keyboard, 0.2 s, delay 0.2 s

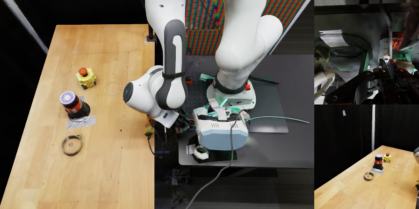R 139 814 315, 70 71 -6, 9 0 100, 9. Camera 865, 0 89 45, 100 0 0

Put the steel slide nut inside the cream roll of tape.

> a24 r4 s3 i2 e4 j2 x9
